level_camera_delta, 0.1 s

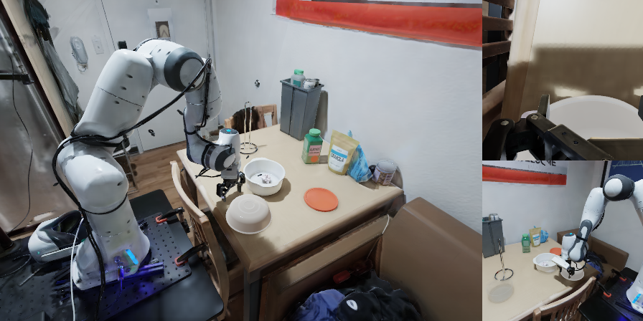R -46 805 853, 0 100 0, 75 0 66, 88. Camera 847, 0 58 82, 100 0 0

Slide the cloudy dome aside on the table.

R517524488500500500500
